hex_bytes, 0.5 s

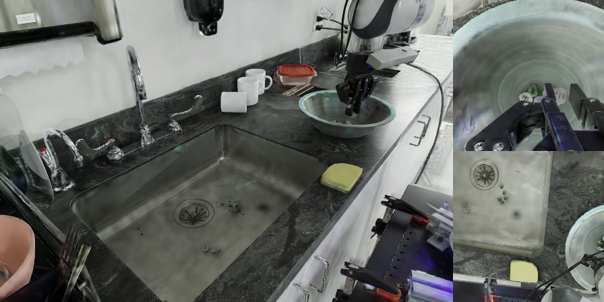R 351 346 776, 2 100 -1, -89 1 -45, 21. Camera 572, -2 52 86, 100 3 0

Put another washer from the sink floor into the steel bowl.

7F67BF8EC7FE7F7798FFF
